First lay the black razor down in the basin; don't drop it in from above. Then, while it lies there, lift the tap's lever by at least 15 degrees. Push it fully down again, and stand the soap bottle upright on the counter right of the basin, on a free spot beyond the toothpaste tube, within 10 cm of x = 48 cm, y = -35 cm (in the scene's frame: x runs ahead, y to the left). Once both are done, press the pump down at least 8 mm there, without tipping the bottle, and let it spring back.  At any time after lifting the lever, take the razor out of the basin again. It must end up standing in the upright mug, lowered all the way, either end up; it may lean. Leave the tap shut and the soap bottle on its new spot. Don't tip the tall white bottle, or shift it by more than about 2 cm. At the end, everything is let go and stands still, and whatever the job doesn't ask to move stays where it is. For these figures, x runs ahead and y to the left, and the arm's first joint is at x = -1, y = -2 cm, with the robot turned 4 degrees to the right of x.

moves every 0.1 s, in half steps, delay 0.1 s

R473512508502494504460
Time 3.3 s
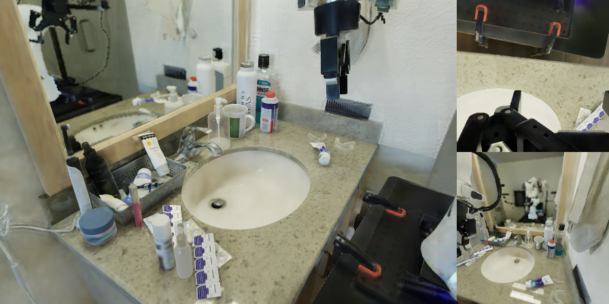C529 R551545386512596473451482415088e634451332

R448526517503486506460
R435530518504484507460
R420538520503480508460
R411538523503476508467
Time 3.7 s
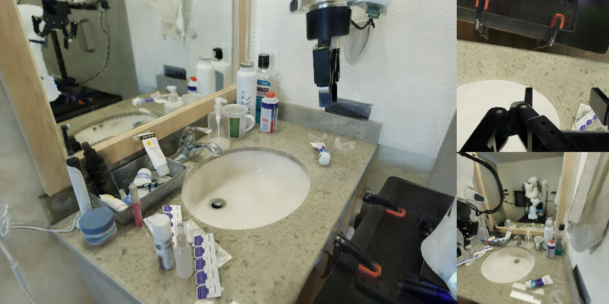C529 R546549387510596475455482412060e631450335

R403538526503474511477
R421526521502480507487
R418526521500480508500
R413528522502480510500
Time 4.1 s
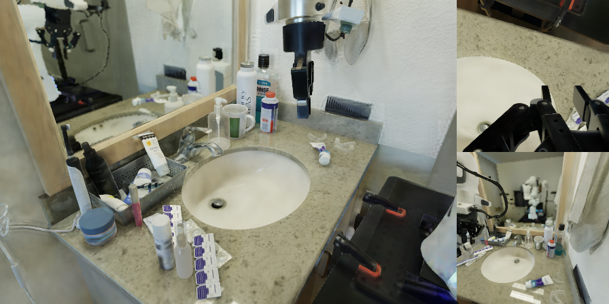C529 R536555391509597479465483408031e623447341

R403532526503476511500
R421524519502482510500
R418528519502480510500
R413530522502478510500
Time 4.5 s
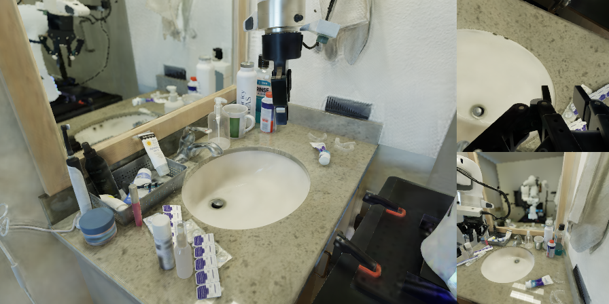C529 R526559394507598482474484405032e614446346

R404534525503476511500
R421526519502482510500
R417528520502480510500
R411530523502478510500
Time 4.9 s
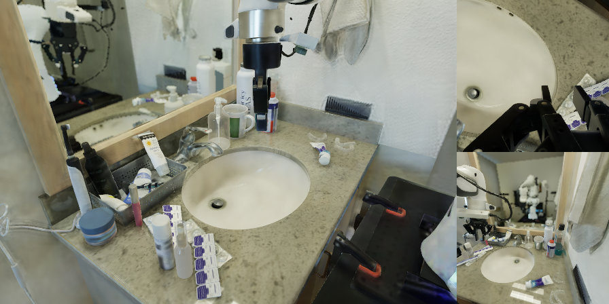C529 R516564397504599484484485402032e605446351

R401534525502476513500
R418528519502482510500
R416530519502480510500
R411532523503478511500
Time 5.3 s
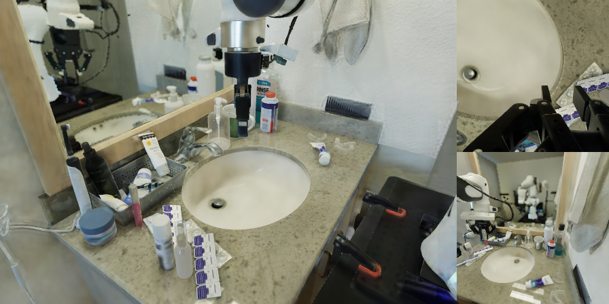C529 R506569400502599486495486401032e596448355

R401534525503476514500
R418526519502482510500
R417530520502480510500
R410532522503478511500
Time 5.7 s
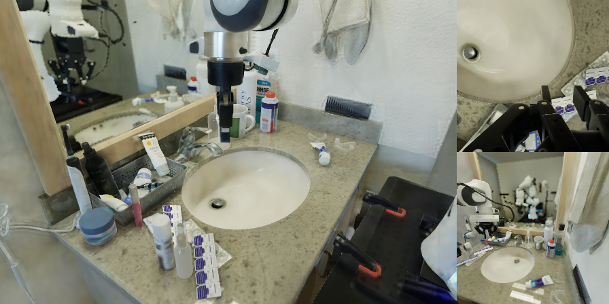C529 R496574403499599488505488401032e587450359

R400536526503476514500
R417528520503482511500
R416532522503480511500
R410532522503478511500
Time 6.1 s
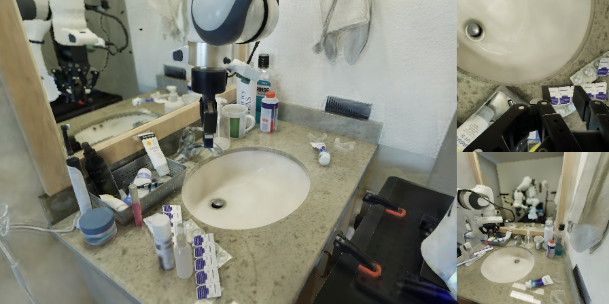C529 R485579406496599490515491402032e579454363

R400534526503476514500
R417526520502482510500
R414530523503482511500
R411532526503480511500
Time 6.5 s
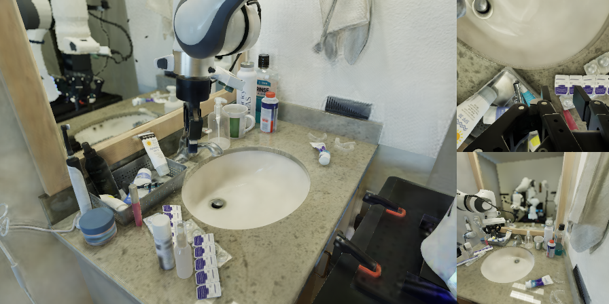C529 R475583408493599491525494403032e571458366

R409532526503478514500
R417528523503482511500
R427524521502484510500
R435520521502486510500
